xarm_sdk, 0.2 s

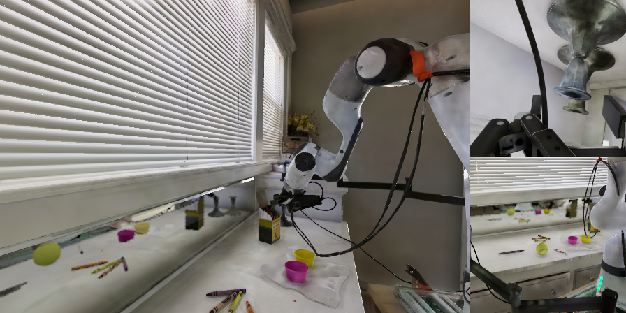R 392 -551 107, 15 -80 -58, 91 35 -24, 61. Camera 425 517 330, 19 -98 -2, -98 -19 1
arm.set_servo_cartesian([392.4, -551.2, 107.3, -157.6, 51.2, 128.8])
arm.set_gripper_position(590)

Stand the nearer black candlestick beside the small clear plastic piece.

arm.set_servo_cartesian([396.5, -568.1, 93.1, -157.4, 51.1, 129.4])
arm.set_gripper_position(594)
